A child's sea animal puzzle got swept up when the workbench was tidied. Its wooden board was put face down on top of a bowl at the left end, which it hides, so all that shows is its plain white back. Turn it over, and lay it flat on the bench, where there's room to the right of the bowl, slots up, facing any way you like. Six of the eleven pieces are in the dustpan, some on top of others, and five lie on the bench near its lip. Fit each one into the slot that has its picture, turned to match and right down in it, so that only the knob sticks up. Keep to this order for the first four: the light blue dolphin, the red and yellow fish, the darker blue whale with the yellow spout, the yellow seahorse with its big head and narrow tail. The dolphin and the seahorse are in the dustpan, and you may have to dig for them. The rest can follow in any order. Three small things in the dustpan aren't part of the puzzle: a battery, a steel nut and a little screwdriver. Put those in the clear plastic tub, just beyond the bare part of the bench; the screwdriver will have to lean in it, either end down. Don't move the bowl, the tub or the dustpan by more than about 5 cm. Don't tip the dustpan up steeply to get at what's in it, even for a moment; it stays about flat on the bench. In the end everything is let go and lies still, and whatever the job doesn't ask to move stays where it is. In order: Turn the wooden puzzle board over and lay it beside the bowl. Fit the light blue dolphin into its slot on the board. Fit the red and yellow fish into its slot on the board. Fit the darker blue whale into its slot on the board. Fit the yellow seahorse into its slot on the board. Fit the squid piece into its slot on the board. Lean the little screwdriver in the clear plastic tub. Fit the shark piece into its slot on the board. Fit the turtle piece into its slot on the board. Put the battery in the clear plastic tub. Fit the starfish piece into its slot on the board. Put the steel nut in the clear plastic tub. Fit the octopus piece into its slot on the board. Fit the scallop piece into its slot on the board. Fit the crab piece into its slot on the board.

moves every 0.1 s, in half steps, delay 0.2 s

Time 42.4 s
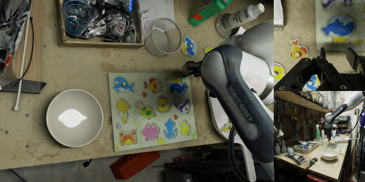C560 R642667300508600497402507483044e597561196

R568526540505468517500
R543532535505478515500
R518528526504486512500
R503522520504490512500
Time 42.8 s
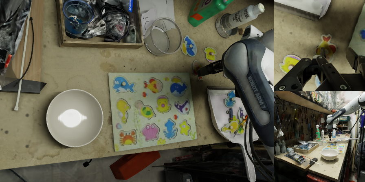C560 R656671304504600498406503465044e603572200

R494514515503492510500
R491510512503494510500
R490508509504494508500
R492508510504494508500
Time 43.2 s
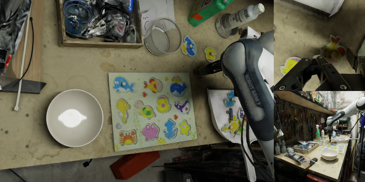C560 R657676305503600498407502463044e605577201

R494506511504494508500
R496504511504496508500
R496502511504496506500
R496498511504496506500
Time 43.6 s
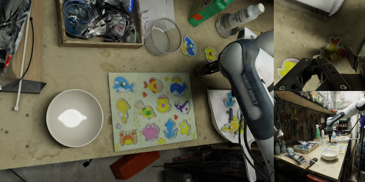C560 R657678305502600498407501463044e605579202

R497496509504496506500
R497494509504496506500
R497494509504496506500
R497494509504496506500
R495496509504496506500
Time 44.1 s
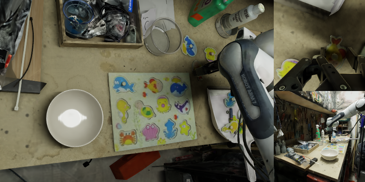C560 R657678306502600498407501463044e606580202

R493496506502496505500
R495498502
hold
hold
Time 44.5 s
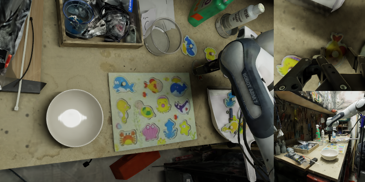C560 R657678307501600500408500461044e606580202

R499500496
R501500496
hold
hold
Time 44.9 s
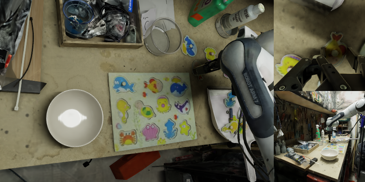C560 R656678307500600500408500460044e606580202

hold
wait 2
R500500500500502500460
R500500500500502500460
R500500500500502500460
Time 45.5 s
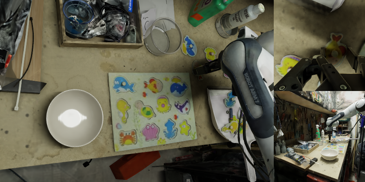C560 R657678307500600500408499460041e606580202

R500500500500502500469
R500500500500502500478
R500500500500500500488
R500500500500500500489
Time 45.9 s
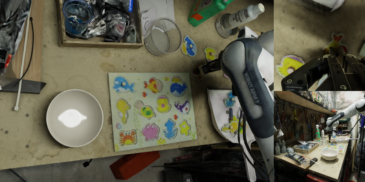C560 R657677307499600500408499461012e606580202

R500500500500500500489
R500500500500500500489
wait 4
R494484498
R491468497
R467460486502516501490
R443454475502532501490
R423458461502556501490
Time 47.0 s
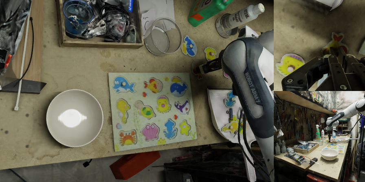C560 R656676308499600501408499462012e605578202

R414466451503574499490
R414474445503586499490
R418482438503592497490
R428486435503596497490
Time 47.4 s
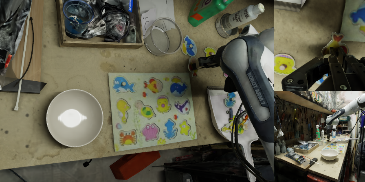C560 R643671307496600504400496499012e602569198

R433488433503596499490
R434488435504598499490
R438488437504598501490
R435488438504598501490
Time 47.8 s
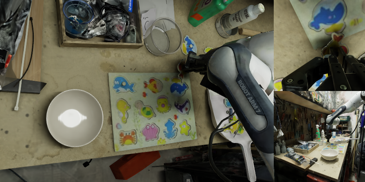C560 R634671303495600507409493540011e596560195

R435488438503598503490
R433488439505596504490
R431490438505596504490
R430494436505590504490
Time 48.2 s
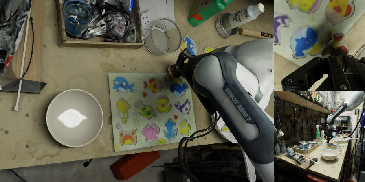C560 R624671300495599511439489578011e590553192

R430496436504584506490
R443506441505564504490
R458512446504548501490
R480510454503530499490
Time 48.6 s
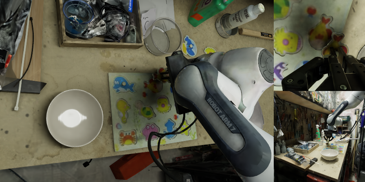C560 R613672296496599514476485596011e584548190

R492504463501518496490
R500496470501510496490
R503490475501508496490
R503488475501506496490
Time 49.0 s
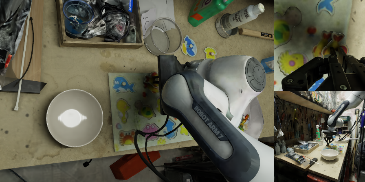C560 R610674293496599515486485598011e581546189

R500488477501506496490
R497492478
R494496481
R494500487
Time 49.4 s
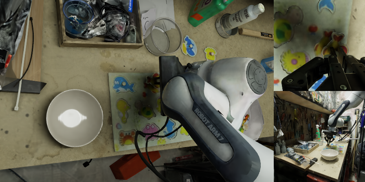C560 R611673292498599515488484598011e581545188

R498502495
hold
R503504503
R502504505
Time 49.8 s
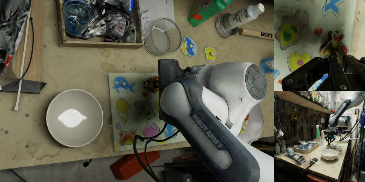C560 R610672289498599515489485598011e579544186

R501504504
R501504504
R501504504
R501504504
R501504504
R501504504
R501504504
R501502504
R501502504
R501500504
R501498504
R501498504
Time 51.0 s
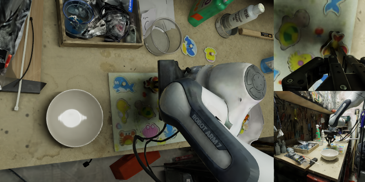C560 R610673290498599515489485598011e579544187

hold
hold
hold
hold
hold
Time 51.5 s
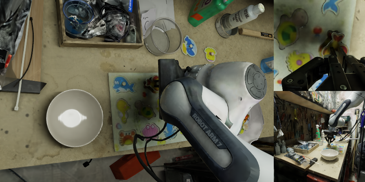C560 R610673290498599516489484598011e580544187

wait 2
R499504497499498502490
R499510497499496502490
R499512497
R501514498
R501510498
R502508501
R504504501
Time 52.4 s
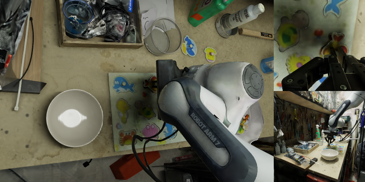C560 R609675290498599515488485598011e580545187

R504502501
R504500501
hold
hold
hold
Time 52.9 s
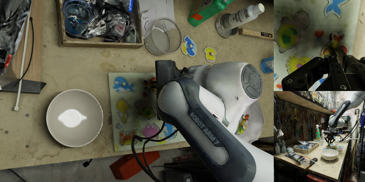C560 R609675290497599515488485598011e580545188

hold
hold
hold
hold
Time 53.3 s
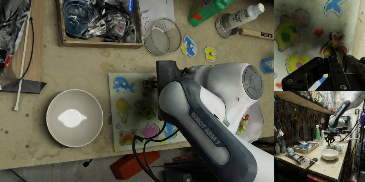C560 R610675290497599515487484598011e581545188

R498504499
R501506498
R500506494
R502504488
R502502484
R501502479
R501502475
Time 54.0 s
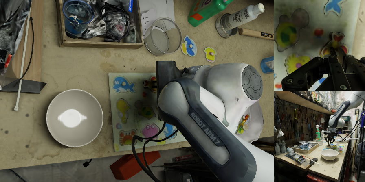C560 R610675290497599516487484598011e581545188

R500502470
R500502466
R500502464
R499504463
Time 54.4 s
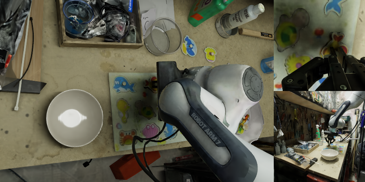C560 R610675290497599517487483598011e581545188

R499504463
R498504465496500499521
R497504467496500499521
R496500469496500499520
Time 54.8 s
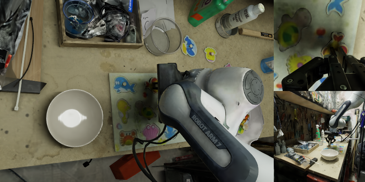C560 R611675289497599517487483598012e581544187

R499492474498500499512
R497478473
R496462475
R503438486
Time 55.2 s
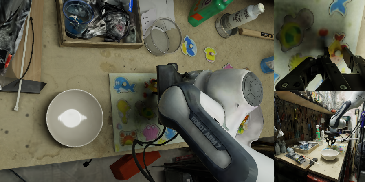C560 R611676288497599517488483598032e581544186

R510416495495498496500
R540412530494494493512
R568416563491488488512
R596438593489482483510
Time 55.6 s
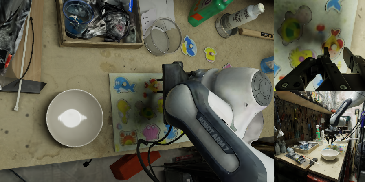C560 R613668290498598517487482598034e580543185

R615462610486478480500
R625490625482476479500
R628508634481474476500
R625528635481476476500
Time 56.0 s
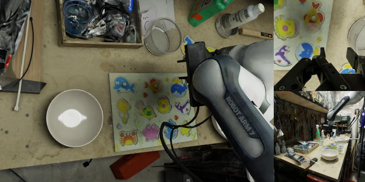C560 R626656303503599515476486596044e583549190

R622542637483476477500
R600560611486482480500
R584562595492486480500
R564544570496490482500
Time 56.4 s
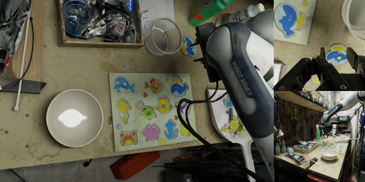C560 R640664318508599508463496593044e590566204

R541540539494494483500
R525532520492496486500
R516522510492498486500
R513514505491498488500
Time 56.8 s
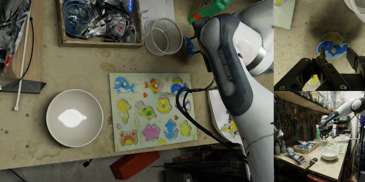C560 R646672326511599509460496591044e593581211

R513510500493500489500
R513510500493500489500
R513510500493500489500
R515508501493500489500
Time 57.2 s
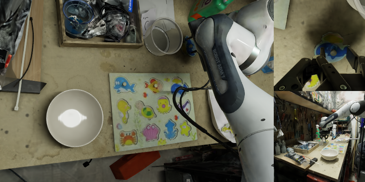C560 R647675327511599509460496591044e593585212

R514508503493500489500
R512504502494500487500
R511502500493498489500
R511498500493498489500
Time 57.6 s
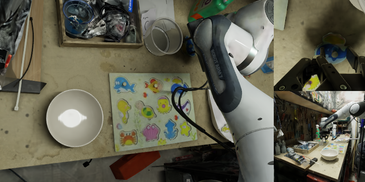C560 R647677327511599509460496592044e594586213

R511494500493498489500
R511494500493500489500
R509496499493500489500
R505496498495500490500
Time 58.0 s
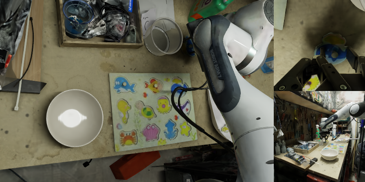C560 R648677327512599509459497591044e593587213

R503498499496502492500
hold
hold
hold
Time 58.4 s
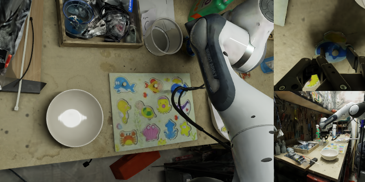C560 R648677327516598506458501591044e592588214

hold
hold
hold
hold
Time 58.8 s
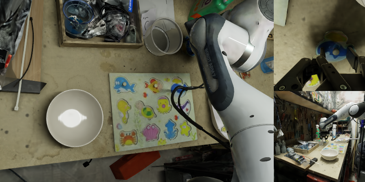C560 R649677327517598506459501591044e592588214

R498500499499500502460
R500500500499500502460
R500500500499500502460
R499500502502498501468
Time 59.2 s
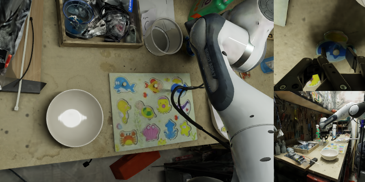C560 R649677327517598506460501592032e592588214

R499502502502498501478
R499502502502498501487
R499502502502498501489
R499502502502498501489
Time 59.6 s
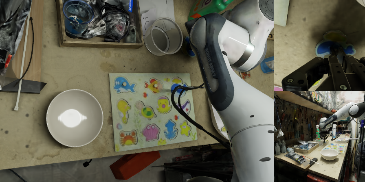C560 R649677327517598506460501592011e592588214

R499502502502498501489
hold
hold
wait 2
R496486492
